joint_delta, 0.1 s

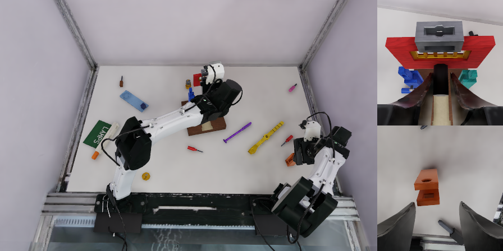R joints -41 59 38 -47 -21 -46, 177 -415 99, 50 3 -87, 15 -99 5, 55. L joints -55 117 103 -21 -63 -31, 408 -31 257, 95 20 -26, 21 -98 0, 18. Camera -185 27 990, 49 1 -87, 1 -100 -1

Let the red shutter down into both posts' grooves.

R496501493486474493501 L500500500500500500482
